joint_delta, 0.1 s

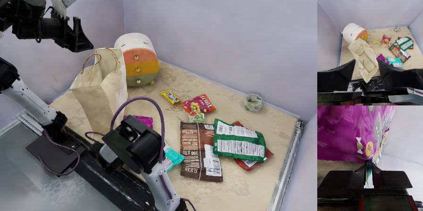R joints 87 112 49 -23 66 -5, 169 -53 40, 91 -2 -42, 42 0 91, 15. L joints -61 65 113 -82 -49 -27, 191 210 453, 92 -11 -38, -11 -99 0, 73. Camera -184 -364 819, 56 39 -73, 58 -82 0

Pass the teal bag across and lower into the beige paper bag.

R501500500500504501490 L500500500500500500499
